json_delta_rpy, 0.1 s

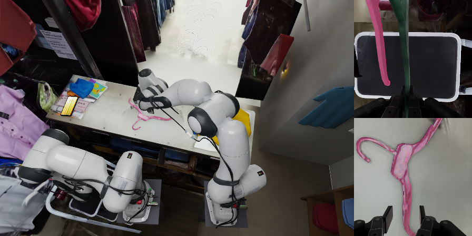R 509 192 99, 0 0 -100, 99 -14 0, 46. L 88 651 -206, 3 13 -99, 96 -26 -1, 7. Camera -171 -3 1184, 50 3 -87, 3 -100 -1

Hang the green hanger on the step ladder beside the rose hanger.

{"right": {"grip": 0.52}, "left": {"position": {"x": 0.1, "y": 0.7, "z": -1.9}, "grip": 0.00}}
